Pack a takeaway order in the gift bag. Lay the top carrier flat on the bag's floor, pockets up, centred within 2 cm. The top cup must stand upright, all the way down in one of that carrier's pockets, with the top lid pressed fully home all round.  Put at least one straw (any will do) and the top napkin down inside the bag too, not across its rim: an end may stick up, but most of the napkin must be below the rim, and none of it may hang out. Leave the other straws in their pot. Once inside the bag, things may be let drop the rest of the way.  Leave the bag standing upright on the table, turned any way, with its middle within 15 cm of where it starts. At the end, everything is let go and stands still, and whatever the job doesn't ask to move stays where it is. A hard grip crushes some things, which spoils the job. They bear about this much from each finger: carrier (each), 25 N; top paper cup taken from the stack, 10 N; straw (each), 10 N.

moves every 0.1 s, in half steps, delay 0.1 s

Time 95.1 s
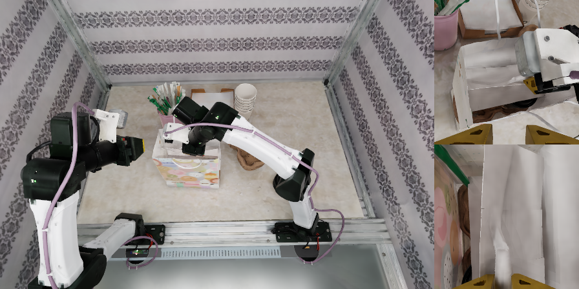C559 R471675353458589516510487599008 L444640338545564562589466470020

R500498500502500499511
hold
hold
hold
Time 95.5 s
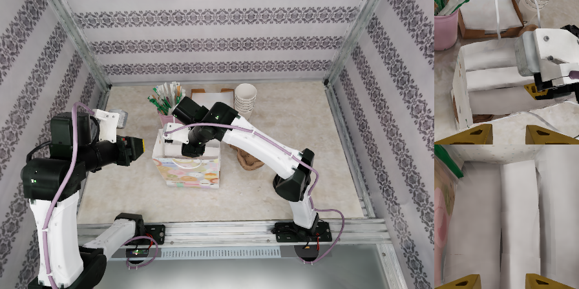C559 R471675353458589516510487599025 L444640338545564562589466470020

R504498502
R508500504503500498500
R513464508521500494500
R518430511537502492500
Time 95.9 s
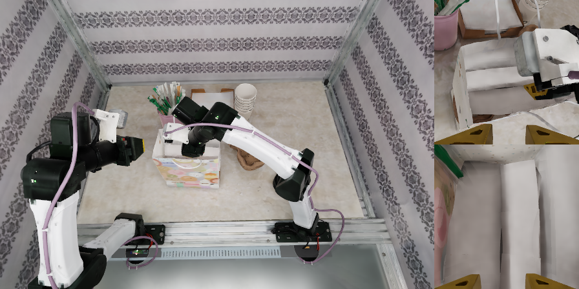C559 R471675353458589517510486598025 L444640338545564562589466470020

R535400513547504492500
R550392507548504491500
R584410501538508487500
R613410500530514487500
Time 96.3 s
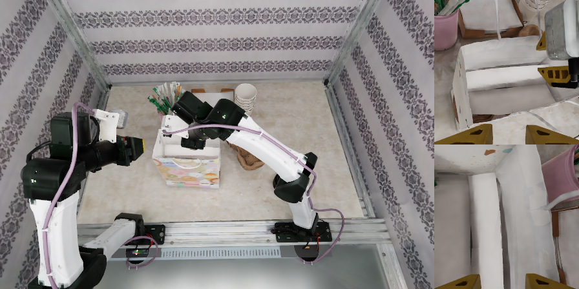C559 R473662356459584535514468594025 L444640338545564562589466470020

R635398495526516495500
R611410494522512499500
R614410494520512503500
R583448497513508498500
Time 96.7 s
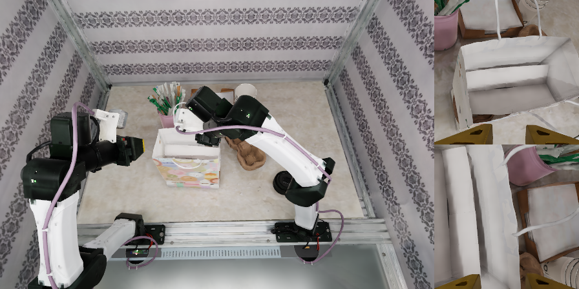C559 R486650355462580546519458589025 L444640338545564562589466470020

R557472499508506494500
R536484495505502494500
R528488494505500494500
R525484496506500498500
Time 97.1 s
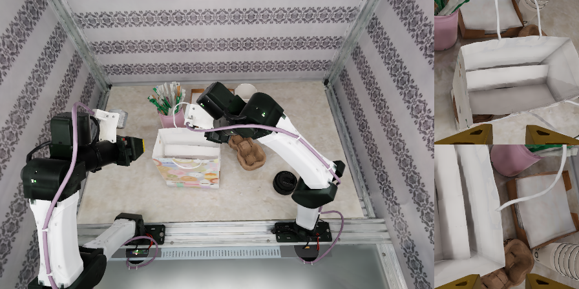C559 R492647356464579549522456587025 L444640338545564562589466470020

R522484496506500498500
R521484494
R519486495
R512490496
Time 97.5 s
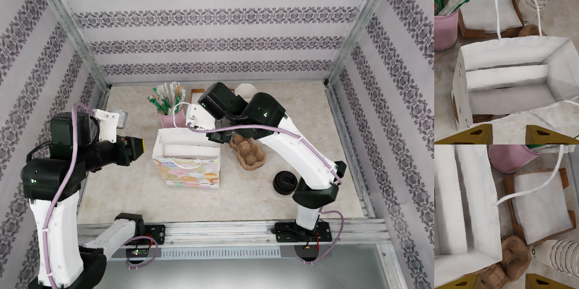C559 R493646355465579550521454586025 L444640338545564562589466470020

R506496498
R500504500
R498508501
R496506501
